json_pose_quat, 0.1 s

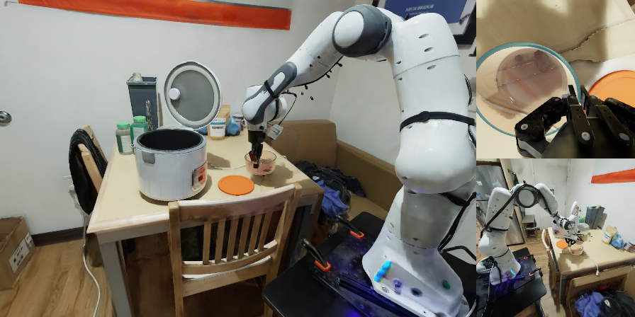R 602 -71 62, -9 -5 -100, -48 88 0, 9. Camera -56 621 521, 68 -60 -41, -64 -77 6
{"arm": {"position": [0.602, -0.071, 0.062], "rotation": [0.048, 0.248, -0.968, 0.013], "gripper": 0.009}}

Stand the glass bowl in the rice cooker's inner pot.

{"arm": {"position": [0.601, -0.070, 0.075], "rotation": [0.050, 0.248, -0.967, 0.010], "gripper": 0.000}}
